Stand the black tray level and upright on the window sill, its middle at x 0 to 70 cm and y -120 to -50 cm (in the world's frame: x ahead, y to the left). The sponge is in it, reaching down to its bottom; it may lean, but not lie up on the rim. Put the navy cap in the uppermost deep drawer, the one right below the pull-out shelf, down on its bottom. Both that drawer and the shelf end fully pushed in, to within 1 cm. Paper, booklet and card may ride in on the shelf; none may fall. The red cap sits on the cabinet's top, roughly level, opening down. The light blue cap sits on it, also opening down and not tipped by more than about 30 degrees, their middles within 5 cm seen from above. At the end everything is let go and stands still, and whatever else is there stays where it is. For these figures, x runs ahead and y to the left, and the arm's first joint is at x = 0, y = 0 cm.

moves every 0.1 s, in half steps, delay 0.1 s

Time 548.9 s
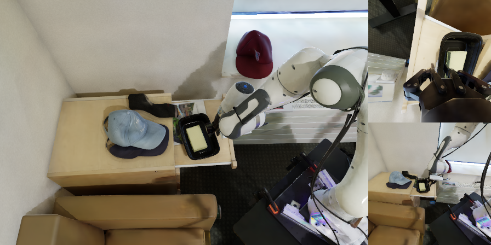C563 R533803385476597491407475473037e602648355

R494516515504498499462
R494516513504498499465
R495514507502498500476
R497510504502500500487
R499508504500502500488
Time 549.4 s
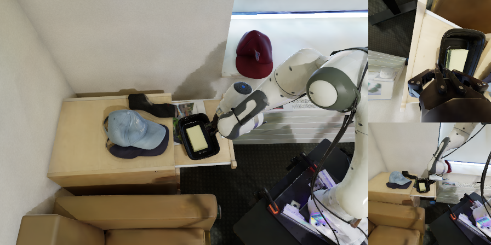C563 R532804387477597493407476471012e600649355

R503508504500502500489
R504508503500502500489
R504508503
R504508503
R504508503
R504508503
R508488503
R510466503
R522442505
R532418504
R557390499
R578368488
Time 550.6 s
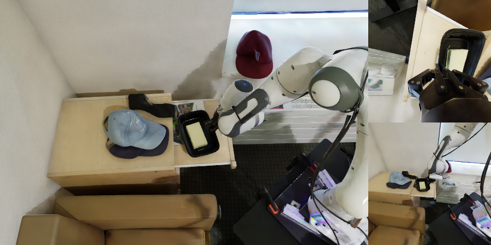C563 R532800390476597495407475471012e602646353

R583372481494500497490
R582382475494500497490
R563416470494498497490
R543448465494498497490
R527470465494498497490
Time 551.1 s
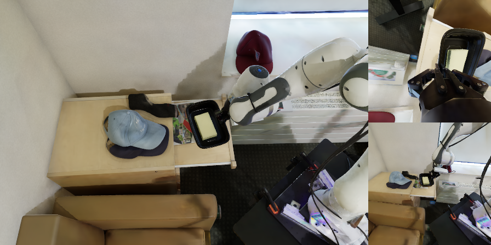C563 R542783392476597496407475472012e613634345

R518482468494498497490
R516484472494500499490
R515484478
R513482481
R511484489
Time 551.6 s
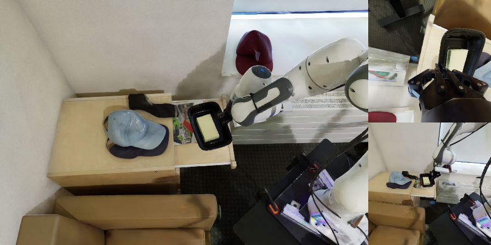C563 R544781389476597494407475472012e614632343

R507490495
R502496498
hold
R498504502
R498504502
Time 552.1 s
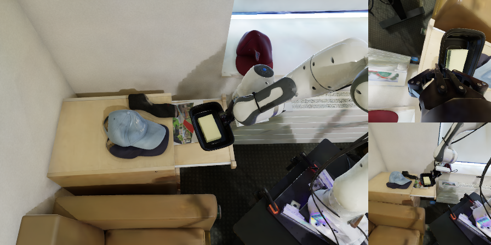C563 R545779388477597493407476472012e615630341

R496504501
R496504501
R496504501
R496504501
R496504501
R496504501
R496504503
R496502503
R496502503
R496500503
R497500504
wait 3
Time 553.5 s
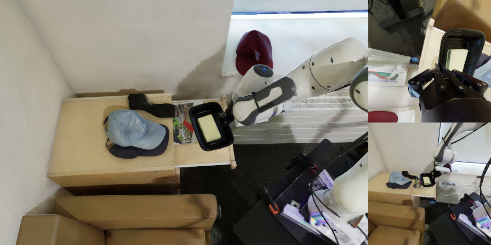C563 R545780388476597493407475472012e616630341

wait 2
R527496512500510500490
R556492522500520500490
R583488531500528498490
R600484536502532498490
R609480533504532499490
R586480520504524497490
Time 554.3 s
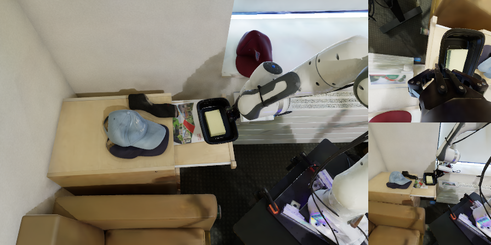C563 R554780393475597495404474486012e619629342

R585478515504524497490
R585476515503526496490
R594474521502532498490
R580476517502526498490
R586476518504526497490
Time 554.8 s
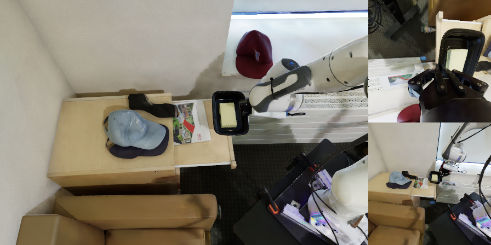C563 R568778399475597499403475502012e624627339

R588478518503526496490
R596478521503530496490
R583480515503524496490
R586478518503526496490
R588478518503528496490
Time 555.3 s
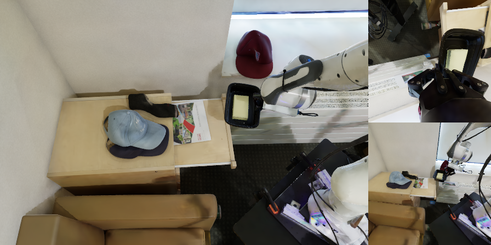C563 R582776404475597504405475518012e628625336

R598476521503532496490
R581480515503526496490
R583480515500528498490
R585478515500530498490
R594478519500534498490
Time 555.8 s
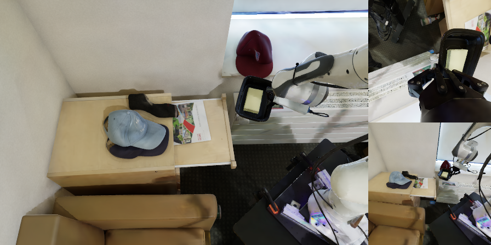C563 R596774410476597508409475533012e630623334

R579478513500528498490
R579478513498530498490
R581478513498532498490
R588476518498536500490
R571478512498530500490
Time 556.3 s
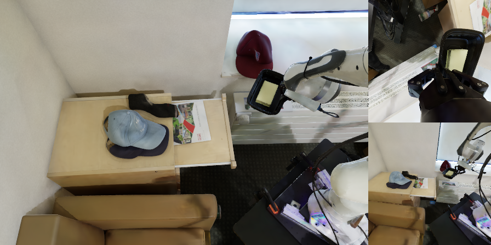C563 R611772415479597513416475547012e633623333

R575478516498530500490
R576476518496532501490
R583474525496536501490
R568478519496528501490
R572478520496528501490
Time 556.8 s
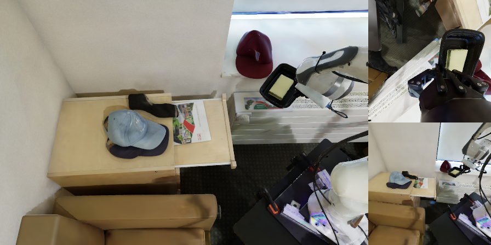C563 R625770420482597517426475562012e636622333

R574478520496530501490
R586478524496534499490
R570482517496528499490
R572484518496528501490
R574484520496530501490
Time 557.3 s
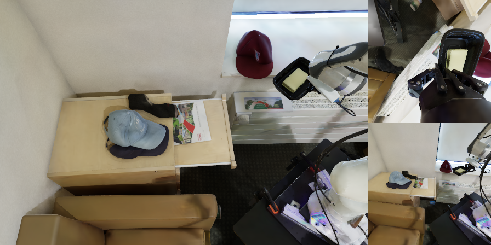C563 R639767425485597521437475574012e639623333

R583484525494534501490
R568490519494528501490
R572492522494528501490
R575492524494530501490
R585492529496534501490
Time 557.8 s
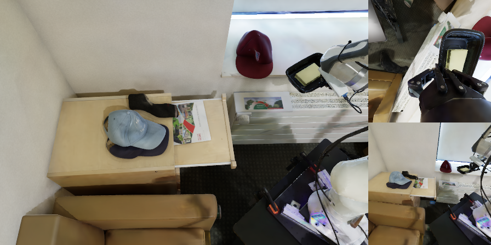C563 R653764430489597523451474583012e641623334

R570494523496528501490
R571496526496526501490
R575496530494528501490
R584496535494530501490
R569498529494526501490
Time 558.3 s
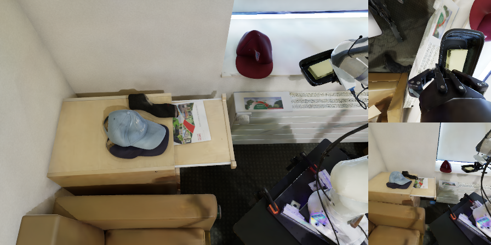C563 R666763435492597525465474590012e644625337

R570502536494524501490
R569506542494524503490
R578506549496526501490
R565508539496522501490
R567512543494522501490
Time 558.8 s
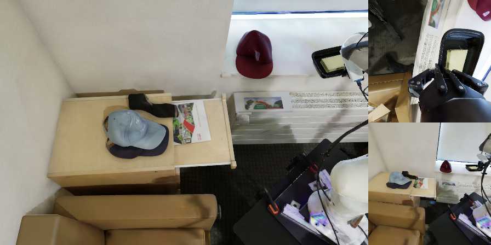C563 R679762443495596526478474594012e647628342

R566514551494520501490
R573516560494522501490
R560514550496518501490
R559518554494516501490
R561522559494516501490
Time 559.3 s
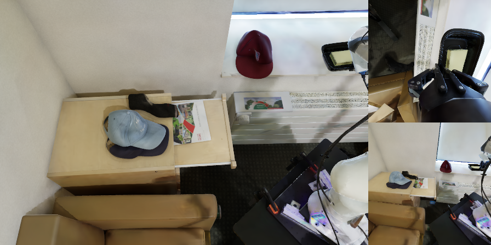C563 R690764452498596526489473596012e650634350

R566524567496516501490
R555520556496514501490
R557524558496514501490
R558524562494514501490
R565524571494516501490
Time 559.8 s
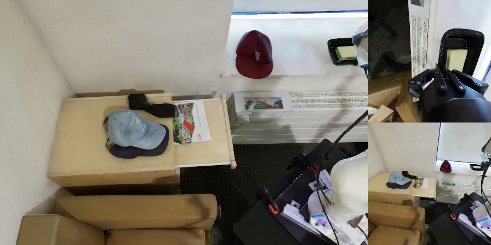C563 R699767462499596527495473596012e653643357

R553520559496512499490
R548534551496512499490
R539544540494510499490
R536548533494510499490
R527548524494508499490
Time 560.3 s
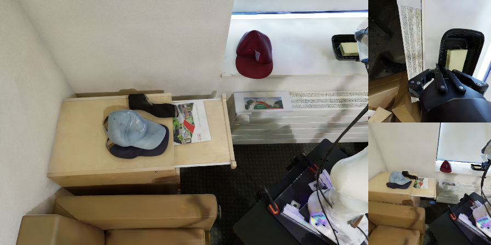C563 R707772472500596527500473596012e657653364

R520544515496506499490
R513536506496506501490
R510528503496506501490
R508518503
R506514503
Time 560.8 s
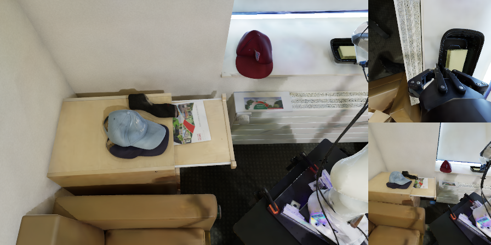C563 R709780474500597525501475597012e658660368

R504514503
R504516503
R504518503
R504514503
R504508503
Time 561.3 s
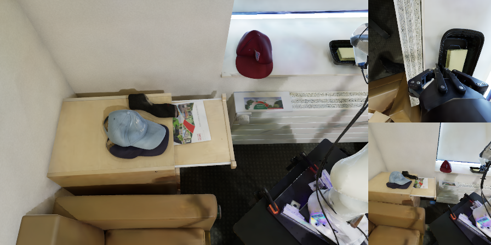C563 R710783474500597525501475597012e659662369

R502506502
R502506502
R502506502500506500525
R502506502500506500525
R502506500500504500524
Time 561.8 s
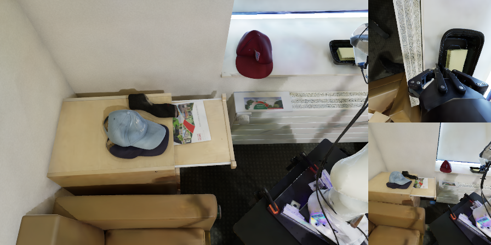C563 R710783474500597525502475597016e659662369

R502502500500502500515
hold
R502496502
R502496502
hold
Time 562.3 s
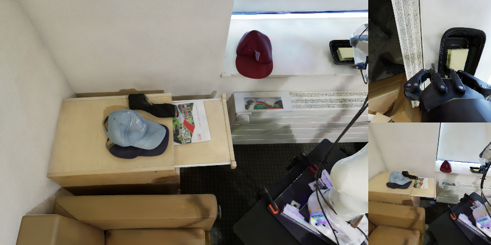C563 R710784474500597525503475597036e659663369

hold
hold
hold
hold
hold
hold
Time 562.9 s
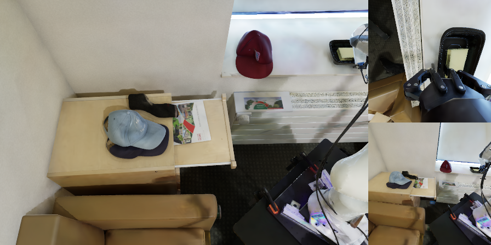C563 R710784475501597525503475597036e659662369

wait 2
R499470492
R498442484
R498406469498500500500
R497380449492498501500
R493362418480494501500
R488356393469490502500
R484394409473492503500
